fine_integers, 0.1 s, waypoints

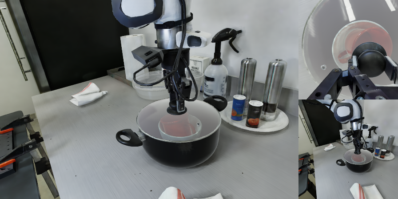R 581 -340 145, 1 -1 -100, 34 94 0, 46. Camera 257 -673 390, 51 74 -43, 79 -60 -10
58103,-34046,14516,5398,30870,-60,4564

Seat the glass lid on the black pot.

58103,-34046,14716,5430,31054,89,6978
